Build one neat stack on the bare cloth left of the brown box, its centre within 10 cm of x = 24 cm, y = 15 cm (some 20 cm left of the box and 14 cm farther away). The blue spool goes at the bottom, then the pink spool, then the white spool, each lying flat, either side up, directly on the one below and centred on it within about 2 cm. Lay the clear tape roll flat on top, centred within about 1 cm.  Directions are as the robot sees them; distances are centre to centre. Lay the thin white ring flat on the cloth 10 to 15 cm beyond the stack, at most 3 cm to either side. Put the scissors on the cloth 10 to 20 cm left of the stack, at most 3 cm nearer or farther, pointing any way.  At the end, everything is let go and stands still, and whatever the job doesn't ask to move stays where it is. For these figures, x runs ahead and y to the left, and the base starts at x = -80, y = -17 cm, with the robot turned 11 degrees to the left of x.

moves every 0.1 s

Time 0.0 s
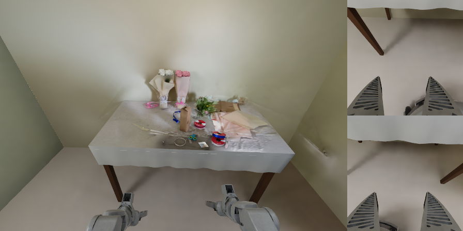C532 R557709353498584554600503499119e553609231 L445717342498589546600501503118e436608229 E500533

R502494502499496500500 L499493504499504500500 B500500498 E497501
R505489504497492500500 L498487507497508500500
R509480508495487498500 L494476515495514501500
R512473510494483498500 L493468520494518501500
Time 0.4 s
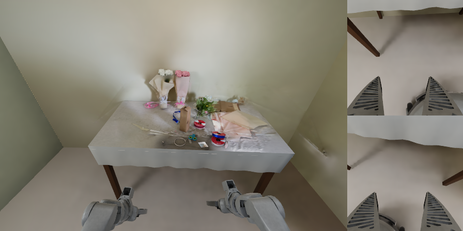C532 R558704353490587548599504514119e562609236 L445711344505592540599500488118e427606236 E500533

R516467513493480497500 L489461524494520502500
R518465514493480495500 L489459524494521503500
R519462516494480494500 L488457525494520504500
R517461516493480494500 L488455526494520504500
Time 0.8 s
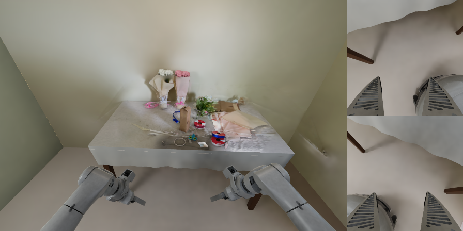C532 R560692355481593533590503543119e583605252 L445696351514595527591498458118e409595256 E500533

R517460517493481493500 L489454526494519505500
R519458519494483492500 L487453527495518506500
R516458519495484492500 L491453526496516506500
R514457520496486492500 L492454525497513506500
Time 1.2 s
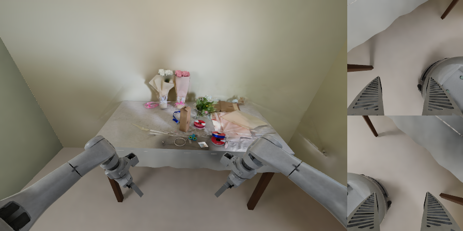C532 R562679356482597516575503566119e599592272 L444680357514598513576498435118e400575279 E500533

R511457521497488493500 L496454523497511506500
R512456524499490493500 L497453523497510506500
R506457522498491493500 L495449526499508507500
R502457519498491493500e506450541 L499449525499507507500
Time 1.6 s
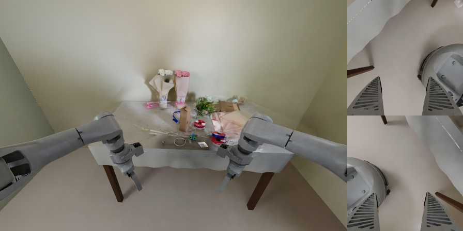C532 R563667358490599506563502577119e606573288 L446667358508600502565497424118e400551297 E500533

R503450526500492493500 L500448524499506507500
R498452520499493494500 L505448521499505506500
R496450520499494494500 L506447515499503507500
R495449519499495493500 L506447511499502507500
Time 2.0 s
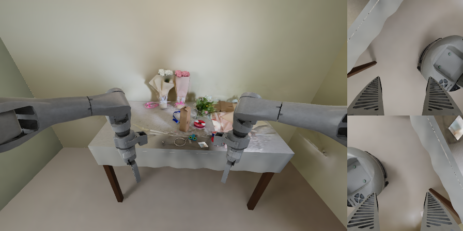C532 R563653361499600499555501584119e604554302 L447650359498600495560497420118e410527308 E500533

R495448516498497493500 L504446512499500507500
R496447518499498493500 L502451504498497508500e542440510
R497457513500500494500 L501461505499497506500
R498467510500501496500 L502468510501498504500
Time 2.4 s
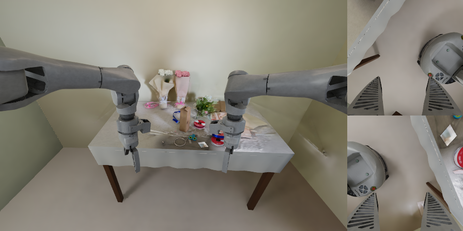C532 R562637363508600495554500584119e598536311 L447635359489599490563499422118e422508313 E500533

R500481508 L500486500
R501493505 L500494503
R502499501
hold
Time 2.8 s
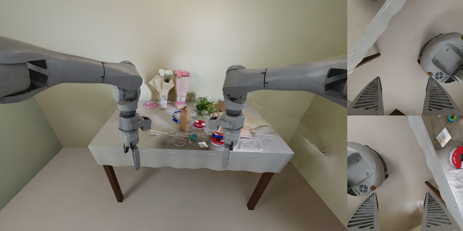C532 R562634364509599495554499584119e596532312 L448632360488599490564500423118e425505313 E500533

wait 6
B504502499
B509504497
B513506496
B517508495
B519509494
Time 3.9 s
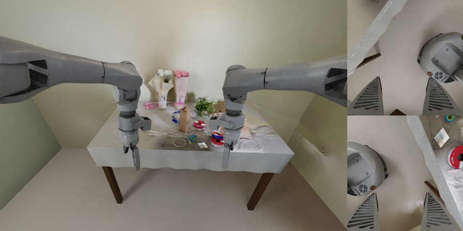C531 R567632362509599495555499584119e601530309 L453631358488599490563500422118e430504311 E500533

B519510494
B520510495
B519510495
B520510495
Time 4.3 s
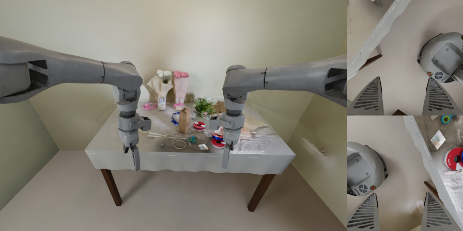C532 R563634361509599495554499584119e598532309 L449632355488599490564500423118e427505308 E500533

B520510494
B520510494
B520510494
B519510495
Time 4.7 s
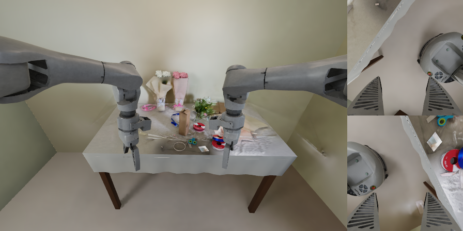C532 R562632364509599495555499583119e595531311 L447631360488599490563500422118e424504313 E500533

B519510495
B519510495
B519510494
B520510494
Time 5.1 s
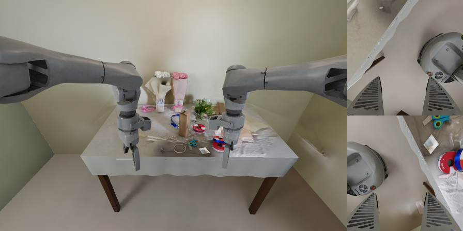C532 R565633367509599495553499585119e599531315 L450631361488599490564500424118e429504314 E500533

B520510494
B520510494
B520511495
B520511495
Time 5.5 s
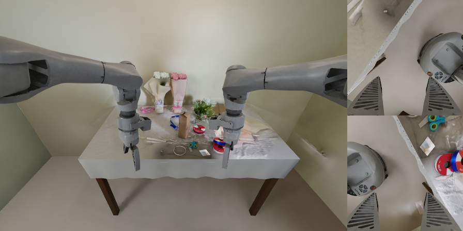C531 R566635369509599495553499585119e601533317 L452633363488599490564500424118e430506316 E500533

B519511495
B519510494
B519510494
B519510495
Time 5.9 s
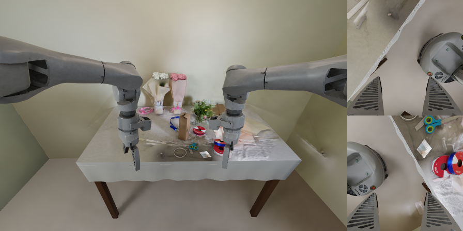C531 R562633367509599495554499584119e596531315 L448632362488599490564500423118e426505316 E500533

B520510495
B520510495
B520510495
B520510494
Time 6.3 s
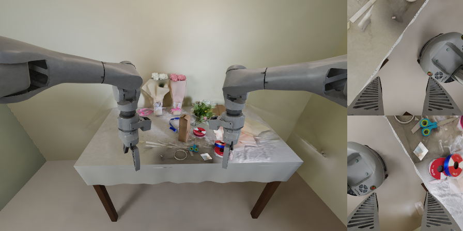C532 R564635366509599495555499584119e597534313 L449634362488599490563500422118e427507315 E500533

B519510494
B519510494
B519510495
B519510495
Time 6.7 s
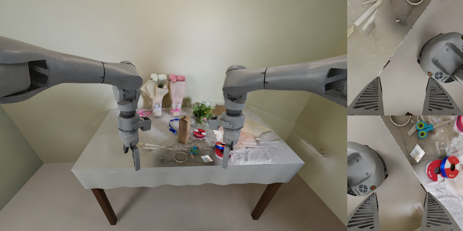C531 R564633366509599495554499584119e598531314 L450632361488599490563500423118e428505315 E500533

B520510495
B520510494
B520510494
B520510494
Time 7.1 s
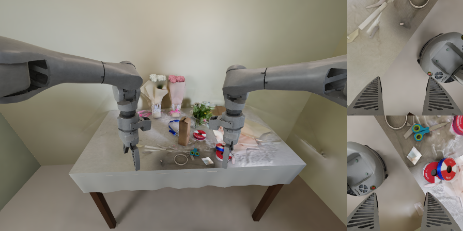C531 R562630368509599495554499584119e596529316 L447629363488599490564500423118e425502316 E500533

B519511494
B519511495
B519511495
B519510495
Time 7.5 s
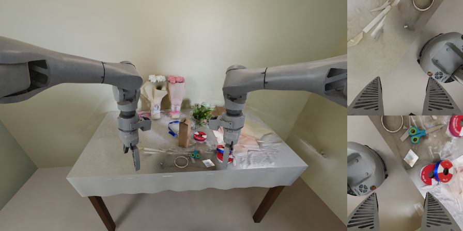C532 R561630363509599495555499584119e595528310 L447628359488599490563500422118e424501312 E500533

B520510495
B520510494
B520510494
B520510494
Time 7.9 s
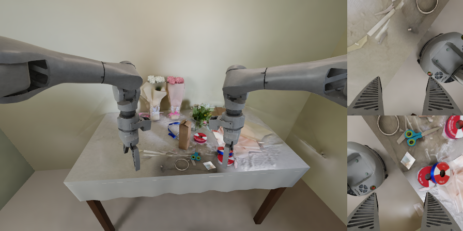C532 R564633367509599495554499584119e599532315 L450632362488599490564500423118e428505315 E500533

B519510494
B519510495
B519510495
B519510495
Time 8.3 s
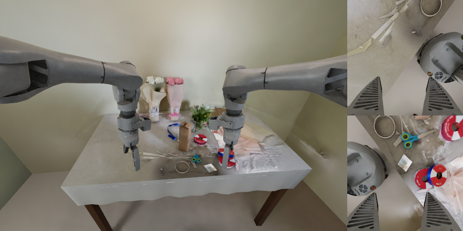C531 R568634368509599495554499584119e602532315 L453633363488599490564500423118e431506316 E500533

B519510494
B519510494
B519511494
B520511495
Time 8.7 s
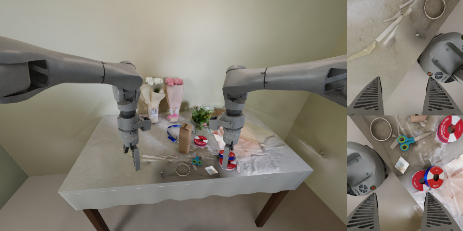C531 R563632368509599495554499584119e597530315 L449631363488599490563500423118e426503316 E500533

B520511495
B520510495
B520510494
B519510494
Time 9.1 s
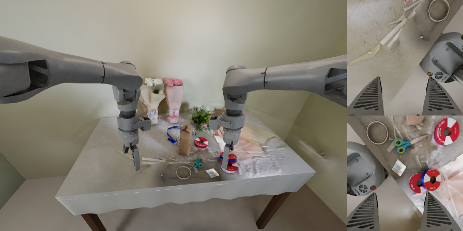C531 R565634367509599495555499584119e599533314 L451633362488599490563500422118e428506316 E500533

B519510494
B519510495
B519510495
B519510495
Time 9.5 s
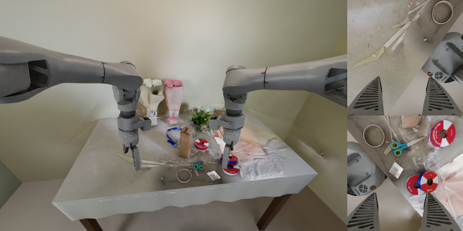C532 R564636366509599495554499584119e598534313 L450634361488599490564500423118e428507314 E500533

B520511494
B520511494
B520511494
B519510494
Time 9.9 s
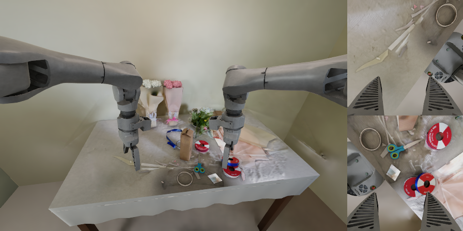C531 R562633370509599495554499584119e596531317 L447632365488599490564500423118e425505318 E500533

B519510495
B519510495
B519510495
B519510495
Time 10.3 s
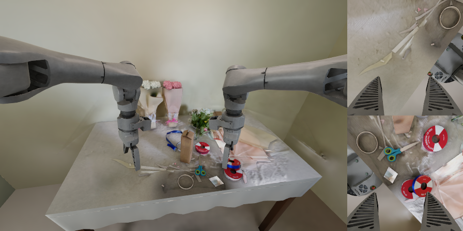C532 R565636365509599495554499584119e599535313 L450635360488599490564500423118e428508314 E500533

B519510494
B519510494
B519511494
B520511494
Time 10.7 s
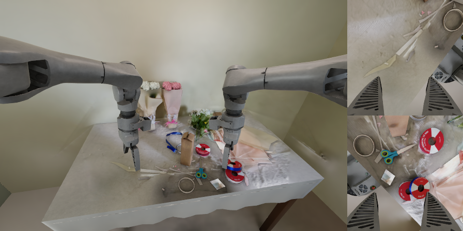C531 R563631367509599495554499584119e597530315 L448630361488599490564500423118e426503315 E500533

B520511495
B520510495
B520510495
B519510495
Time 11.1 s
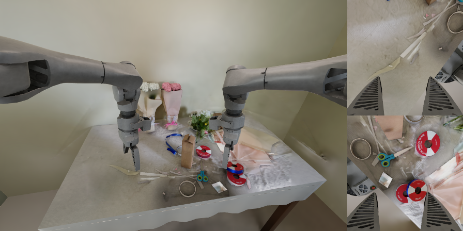C532 R564632366509599495555499584119e598530313 L450630362488599490563500423118e427503315 E500533

B519510494
B519511494
B519511494
B519511494
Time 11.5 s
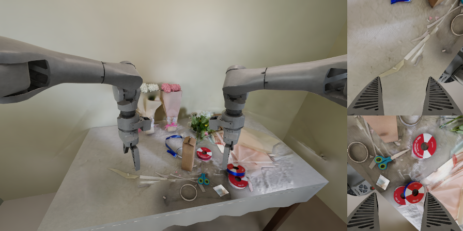C531 R562629368509599495555499584119e595528316 L447628364488599490563500423118e425501317 E500533

B519510495
B519510495
B519510495
B519510494
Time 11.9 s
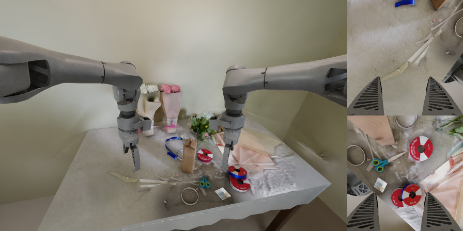C532 R560637367509599495555499584119e593536314 L445636363488599490563500422118e422509316 E500533

B519510494
B519510494
B519511494
B519511495
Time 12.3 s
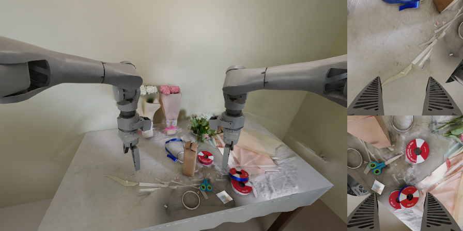C531 R564632366509599495554499584119e598530314 L450630361488599490564500423118e427503314 E500533

B520511495
B520510495
B520510494
B519510494
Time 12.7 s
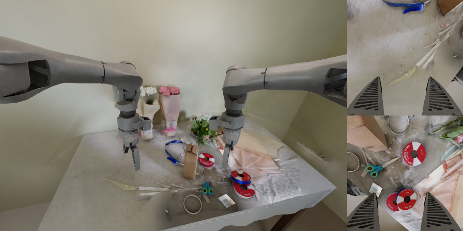C532 R565633364509599495554499584119e600532311 L451632359488599490564500423118e429505312 E500533

B519510494
B519511494
B519511495
B519511495
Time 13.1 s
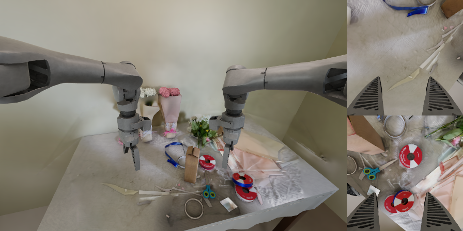C532 R563634365509599495555499584119e597532313 L448633361488599490563500423118e426506314 E500533

B519510495
B519510494
B519510494
B519510494
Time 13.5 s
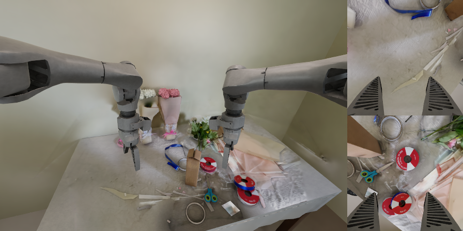C532 R563634365509599495555499584119e596532312 L448632360488599490563500423118e426505313 E500533

B515508496
B510506498
B506505499
hold
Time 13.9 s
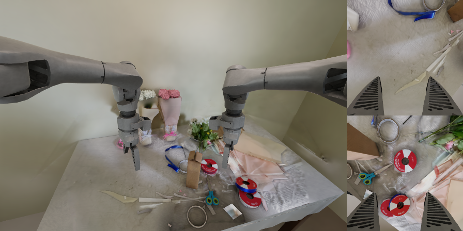C532 R564634367510599495552499585119e599532316 L450632360488599490565500424118e429505312 E500533

hold
hold
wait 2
L504500496501500499495
L509501493501500499495
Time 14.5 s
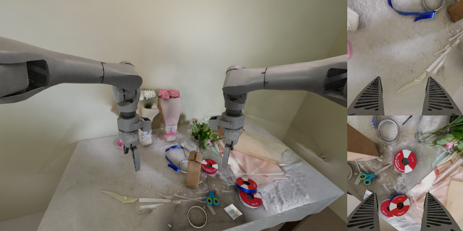C532 R564634367510599495552499585119e600532316 L451633359489599490566500425115e428505312 E500533

L518501487501500498490e498495498
L524501483502500497490
L528502482503501497490
L531503480503500496493
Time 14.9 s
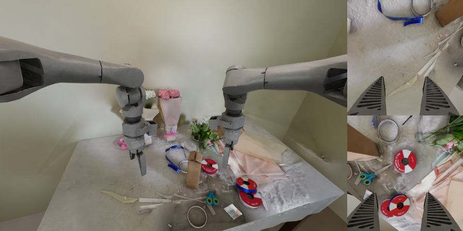C532 R564634367510599495552499585119e600532316 L461633351492599493566500425100e426504311 E500533

L537505474503500496500e503487497
L542505471503500495500e508482497
L550501473506501494500
L552502469506500495500
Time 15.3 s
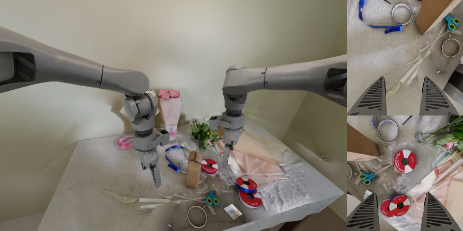C532 R564634367510599495552499585119e600532316 L479636339498600498566500425099e428500310 E500533

L552506466505501494500
L553508467505502493500
L553513467505503493500
L554516469505504492500
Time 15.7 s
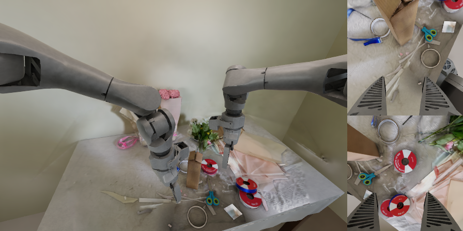C532 R564634367510599495552499585119e600532316 L499640328507600507564501423099e432502312 E500533

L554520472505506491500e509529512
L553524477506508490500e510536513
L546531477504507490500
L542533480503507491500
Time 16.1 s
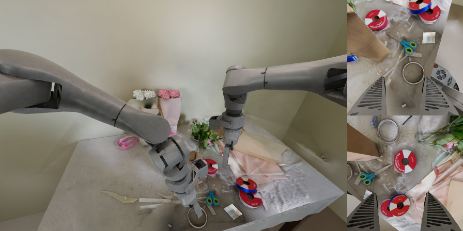C532 R564634367510599495552499585119e600532316 L519650321520597515556501417099e436514316 E500533

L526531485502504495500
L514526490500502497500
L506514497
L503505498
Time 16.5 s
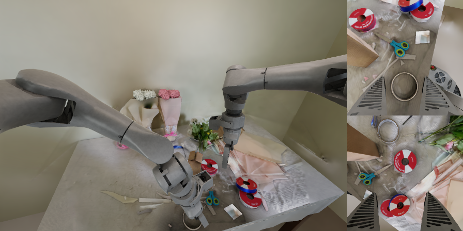C532 R564634367510599495552499585119e600532316 L524658318524596515553500415099e439522318 E500533

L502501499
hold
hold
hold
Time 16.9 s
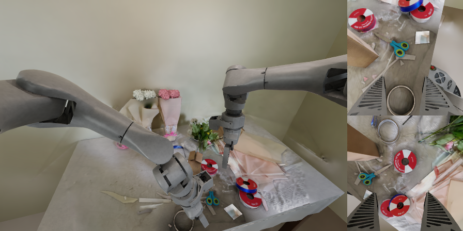C532 R564634367510599495552499585119e600532316 L524658318525596515553499415099e438522318 E500533

hold
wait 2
L495492499500501500500
L489485497500503499500
L479482496501504499500
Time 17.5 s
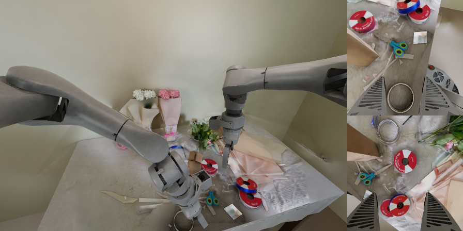C532 R564634367510599495552499585119e600532316 L522655317526595514551499414098e435520317 E500533

L472482494502504499500
L472496492501504499500
L474511492501503499500
L483524495
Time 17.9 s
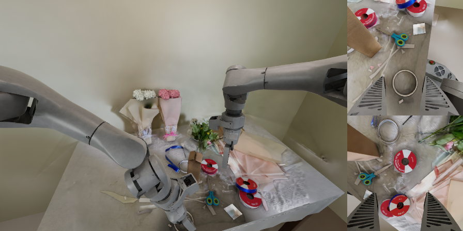C532 R564634367510599495552499585119e600532316 L512656314528595515546500411098e424520313 E500533

L493531496
L499525498
L500518498e499519500
L500510500e497513499
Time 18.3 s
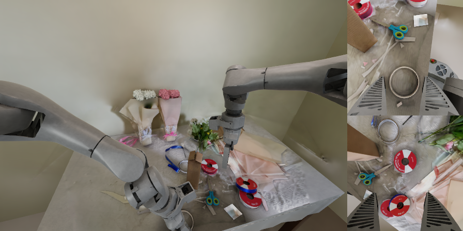C532 R564634367510599495552499585119e600532316 L511665313529595515546500411098e424527314 E500533

L498506499
L499502501500500500495
L499500502500500500495
L499500502500500501490
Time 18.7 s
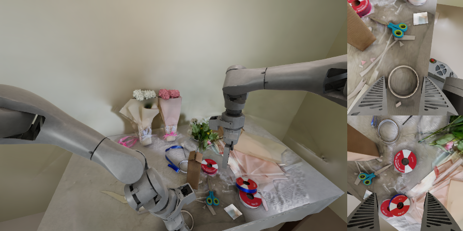C532 R564634367510599495552499585119e600532316 L511666313529595514546499411092e424528314 E500533

L499500502500500501490
L499500501500500500490
L499500500500500500490
L500500500500500500490
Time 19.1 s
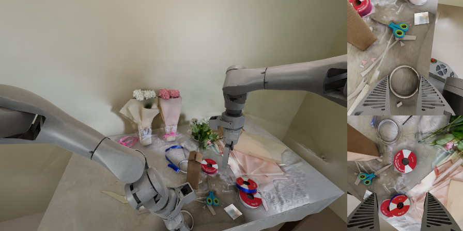C532 R564634367510599495552499585119e600532316 L511666313529595515547499412076e424528314 E500533

L500500500500500500490
L500500500500500500490
L500500500500500500495
L500500500500500500495
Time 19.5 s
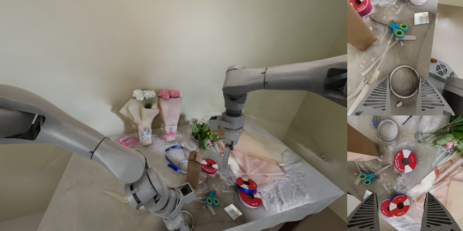C532 R564634367510599495552499585119e600532316 L511666313529595515547499412074e423528314 E500533

L500496500500500500495
L500493500500500500505
L500488500
L500484501
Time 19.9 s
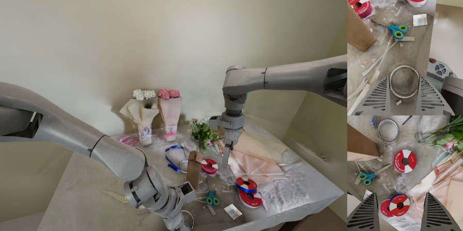C532 R564634367510599495552499585119e600532316 L511663312529595514546499411074e423527313 E500533

L500489502
L499496502
L499499501
hold
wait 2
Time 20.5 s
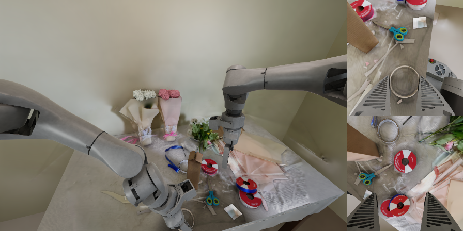C532 R564634367510599495552499585119e600532316 L511661313529595515546499411074e422525313 E500533

hold
hold
L499488502
L497477504
L490468521
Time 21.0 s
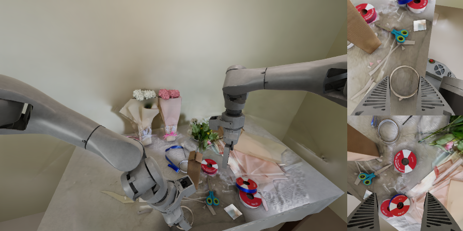C532 R564634367510599495552499585119e599532316 L509655314529595514546499411074e420520311 E500533

L483465535500499500500
L475471550501497500500
L470479558501497500500e476486482
L468487563502496500500e480495486
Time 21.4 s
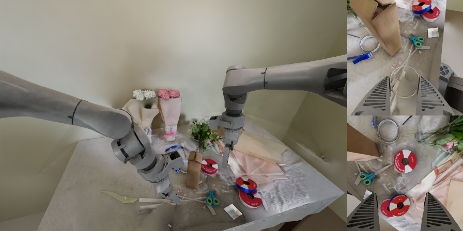C532 R564634367510599495552499585119e599532316 L499645332529595514548498412074e413511305 E500533

L466494561501496501500
L469497561500496501500
L472498563501496500500
L475501562501496500500e505508505
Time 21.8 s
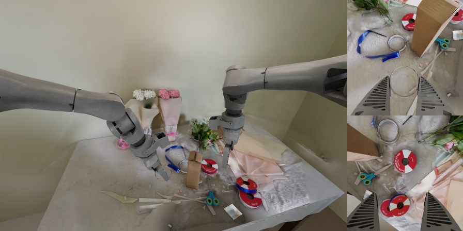C532 R564634367510599495552499585119e599532316 L487643356528595516553499415074e412510304 E500533

L478504562501495500500e510512510
L477512557500495501500
L480512558500496501500
L486511559500496500500
